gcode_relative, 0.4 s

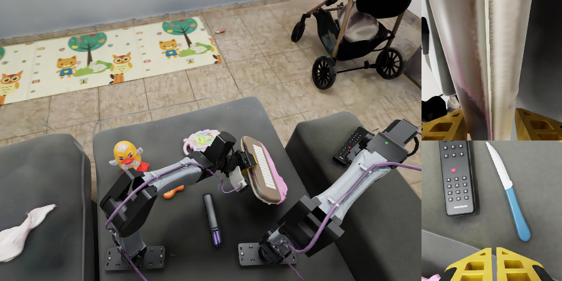R 211 -507 278, 29 -39 -87, -80 -60 1, 0. L 270 -182 162, 12 -82 -56, -16 54 -83, 36. Camera -109 -17 935, 54 -3 -84, -3 -100 1

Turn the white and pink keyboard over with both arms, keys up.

T2 G91 G1 X-4.0 Y-2.0 Z-37.9 A-5.0 B-1.6 C0.1 S0.0
